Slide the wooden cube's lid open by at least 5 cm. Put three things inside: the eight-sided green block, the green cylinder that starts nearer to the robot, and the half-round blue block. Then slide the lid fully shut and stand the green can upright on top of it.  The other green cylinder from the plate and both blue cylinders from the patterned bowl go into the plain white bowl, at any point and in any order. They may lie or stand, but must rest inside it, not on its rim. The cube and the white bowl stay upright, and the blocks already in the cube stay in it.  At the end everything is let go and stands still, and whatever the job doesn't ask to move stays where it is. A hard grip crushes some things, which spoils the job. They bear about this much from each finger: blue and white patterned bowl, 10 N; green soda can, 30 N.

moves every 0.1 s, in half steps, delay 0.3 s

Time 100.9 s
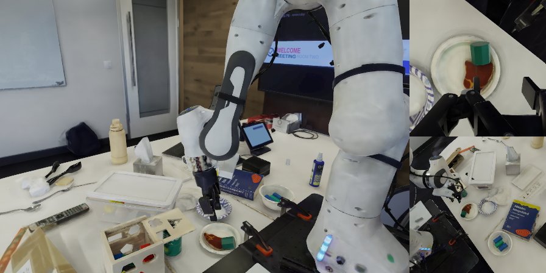C519 R518623408529595492471501404055e553460394

R481580513492506496500
R477556515
R477538517
R481524519
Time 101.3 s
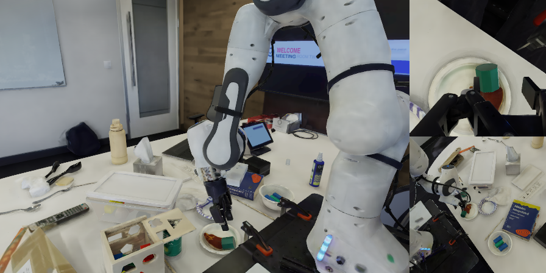C519 R526634409533593481465494407055e549467403

R483518519
R485516519
R485516519
R487516515
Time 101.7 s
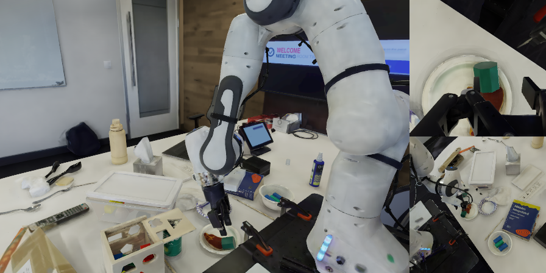C519 R525638409533592479464492407055e546471407

R491514509
R494510502
R496504498
R498500498
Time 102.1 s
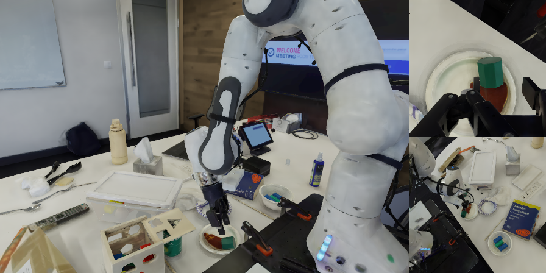C519 R524639411533592480464492407055e546472407

hold
R502496502
R502496502
R502496500
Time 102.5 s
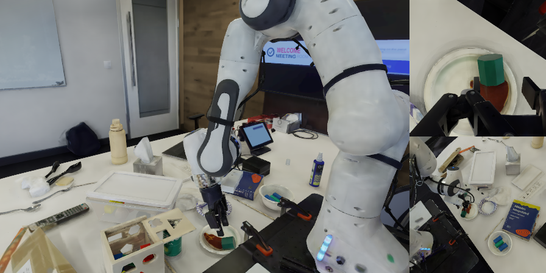C519 R523641411533592480464492407055e544473408

R502496500
R502496500
R502496500
R502496500
R502496500
R502496500
R502496500
R502496500
R502496498
R502496498
R504498498
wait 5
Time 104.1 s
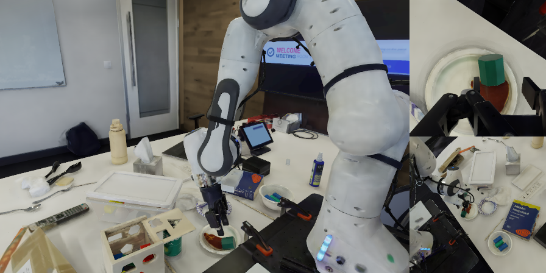C519 R523640411533592480464493407055e544473407

hold
R502510504502492498500
R506520506504482496500
R510532507504476494500
R512542507504474492500
R512552503504480494500
R510560503502486496500
R508564504502492498500
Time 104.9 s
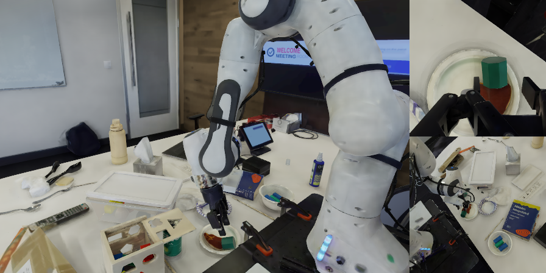C519 R525641412535592483469494405055e543473407

R510564503502494498500
R506560506
R504554506
R502542500
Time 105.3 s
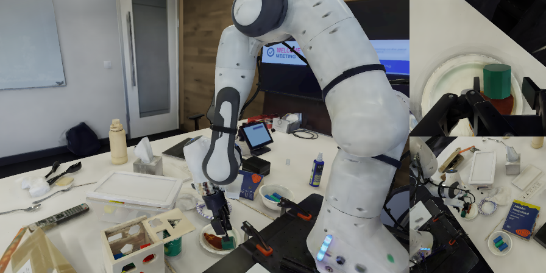C519 R528646411537592485475494403055e540477407

R504532496
R502524498
R500520500
R498518502
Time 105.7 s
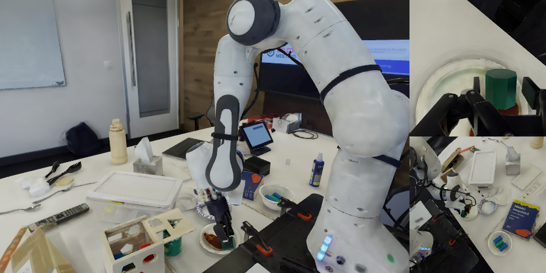C519 R530650410537591485475494403055e538481408

R498518502
R498516502
R496514502
R496510504502500500460
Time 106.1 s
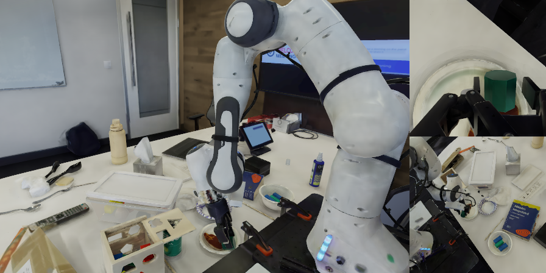C519 R530652410538591486476495403055e536482408

R496506504500500500460
R498500504500500500460
R500498502500500500460
R500498502500500500460
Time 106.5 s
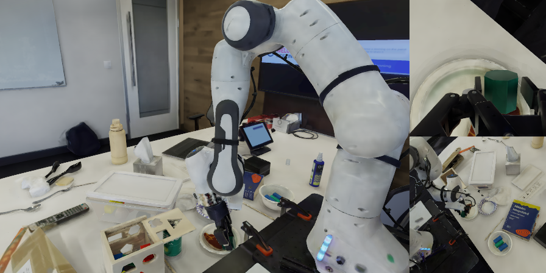C519 R530654410538591487477496403047e535483408

R500498502500500500460
R500498500500500500460
hold
hold
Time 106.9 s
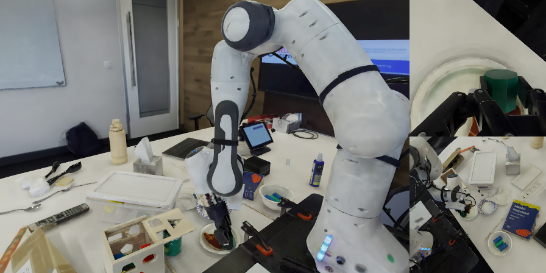C519 R530654410538591487477496403040e535483408

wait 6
R494480502
R486462505
R476436507
R469414510
R470394508500500502490
R478382503
R494358496504498508490
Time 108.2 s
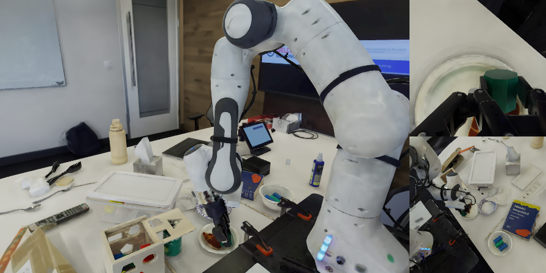C519 R527651411538592488477497403040e536481407

R505338490507496512490
R480334473513492517490
R454336461519490521490
R415370445519488521490
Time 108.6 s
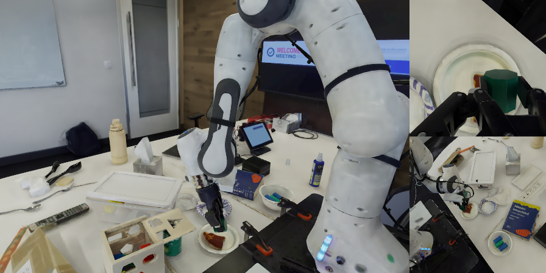C519 R521637414536593492477500403040e543470402

R388404435519492517490
R367442428517494513490
R355470429515496511490
R346488437513496509490
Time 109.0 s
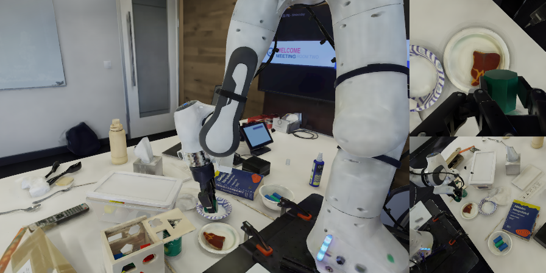C519 R511617411525597503482507402040e553457388

R338502446510498507490
R337514450510498505490
R337524450510498503490
R347530453510496503490
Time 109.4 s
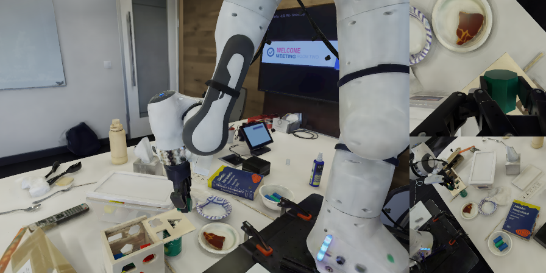C519 R489610401517598512485515402040e551455381

R359532456510496505490
R384534467512496505490
R404534476512496507490
R435532486512498505490
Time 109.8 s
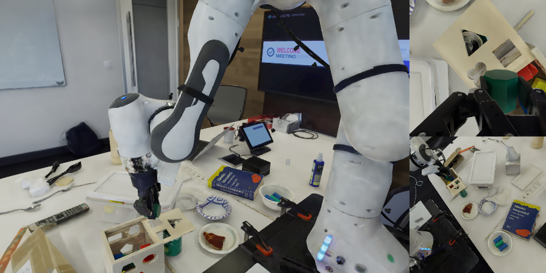C519 R466610393511598518486519403040e540461380

R455528493512498505490e462530474
R474520500508498504490
R484512499
R488506499
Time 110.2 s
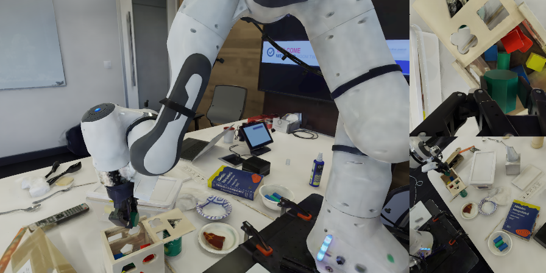C519 R453614389507597524488525404040e532468378

R492504498
R492504498
R494506496
R494506496
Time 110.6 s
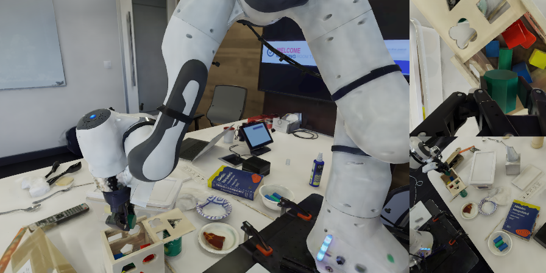C519 R451616389506596527488527405040e530469376

R496504496
R498504498
hold
hold
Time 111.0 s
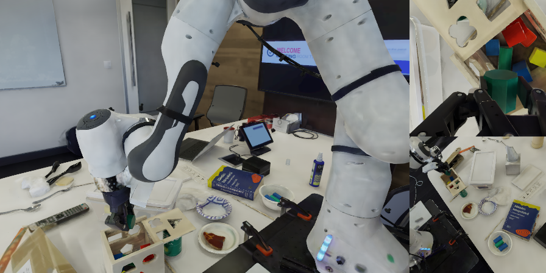C519 R451616389505596527488527405040e530469376

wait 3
R502518498500502508490
R502536496501502516490
R506558498501502512490
R514572499500502506490
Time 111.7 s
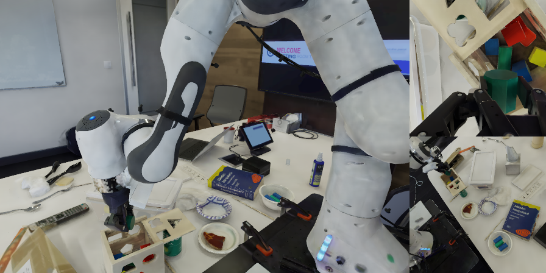C519 R450617389505596527488527405040e529470376

R514576503
R508576506
R503570510
R499568512
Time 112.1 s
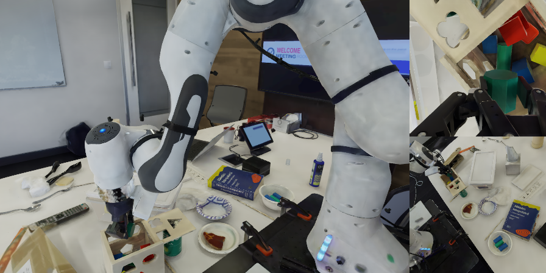C519 R451624389499596527485527405040e526473375

R495560512
R493556512
R491546509
R490538507
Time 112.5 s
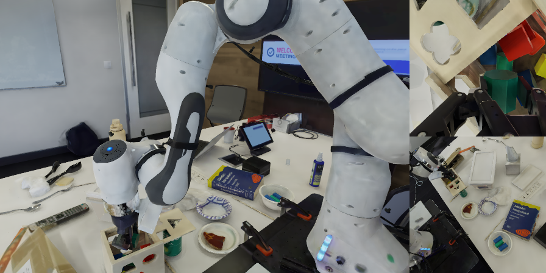C519 R452635390500596527485527405040e521480375

R496524502
R502512500
R502504500
hold
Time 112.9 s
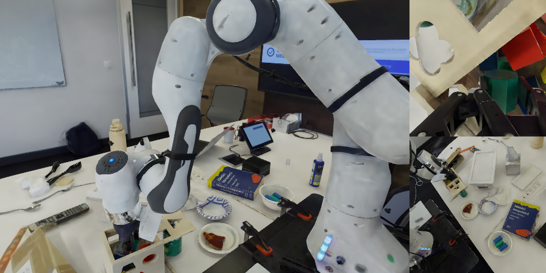C519 R452641391500596527485527405040e518485376

hold
hold
hold
hold
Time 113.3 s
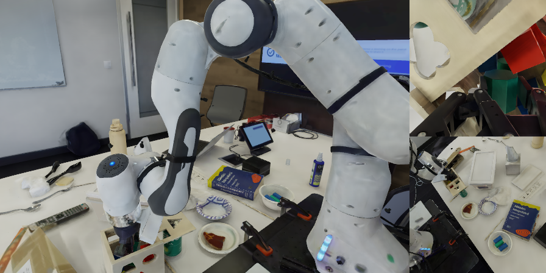C519 R452643391500596527485527405040e517486376

R502498500500500500514
R502498498500500500505
R502498498500500500505
hold
hold
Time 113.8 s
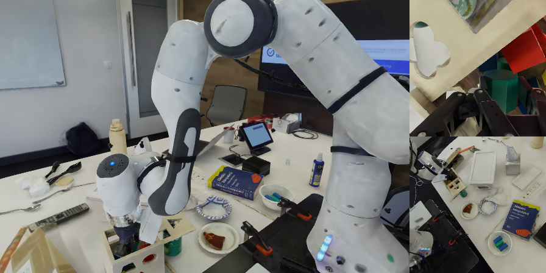C519 R452643391499596527485527405040e517486376

hold
hold
hold
hold
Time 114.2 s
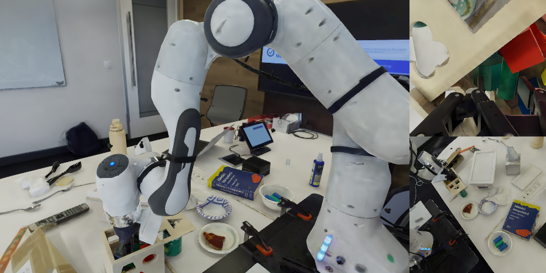C519 R452643391499596527485527405045e517486375

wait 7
R504482498
R504466496
R501440490
R501420484
R503404482
R507394482
R513392485496502496500
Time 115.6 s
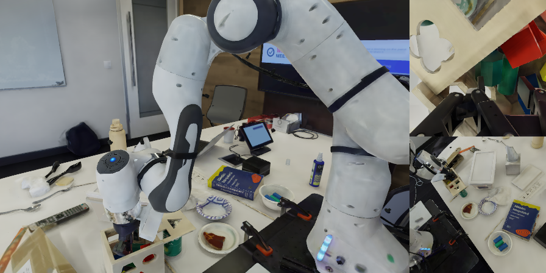C519 R451639391498596528485527405045e519483375

R515394489494504496500
R526414498486526501460
R534432506478548503460
R570462526472568506460
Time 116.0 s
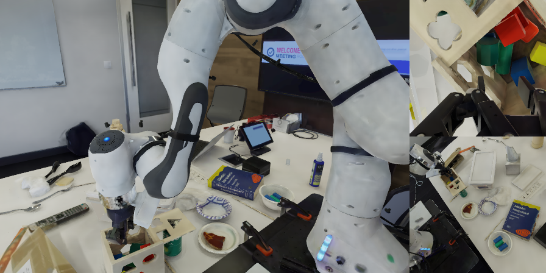C519 R449624388496596528483527405045e526474374

R601484544468582508468
R609504546468584508478
R603514540468582508488
R571518522472570506500
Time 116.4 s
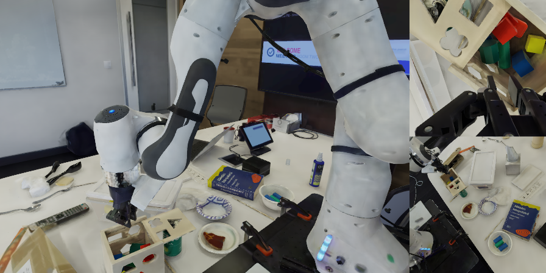C519 R454615390498598520460518410017e533466376

R543518507476560505500
R518514495482544503500
R503510490486532503500
R495508488490520503500
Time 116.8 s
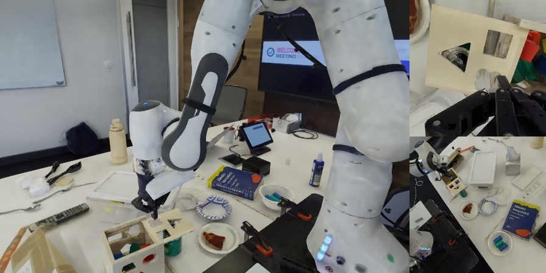C519 R469617397501600507428506431000e539463382

R491506491492512502500
R492506492494508500500
R492506492494504500500
R492506494494504500500
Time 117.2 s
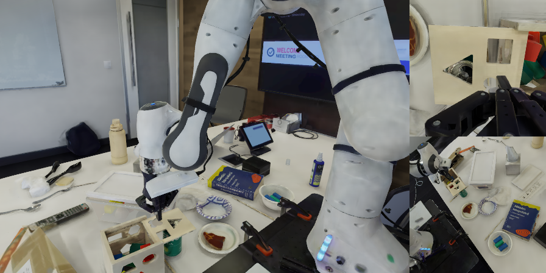C519 R471618397500600503418502442000e540463384

R492506494494504500500
R494506496
R494506498
R494506500
